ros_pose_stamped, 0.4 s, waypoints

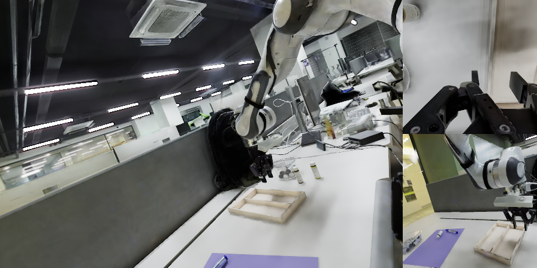R 616 -286 83, 3 -1 -100, 20 98 0, 40. Camera 128 487 425, 70 -71 -5, -67 -64 -39
pose: {position: {x: 0.6156, y: -0.2863, z: 0.0828}, orientation: {x: 0.103, y: 0.995, z: -0.002, w: 0.013}}
gripper: {position: 0.0400}

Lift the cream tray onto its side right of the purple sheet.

pose: {position: {x: 0.6148, y: -0.2833, z: 0.0567}, orientation: {x: 0.094, y: 0.996, z: 0.000, w: 0.001}}
gripper: {position: 0.0403}
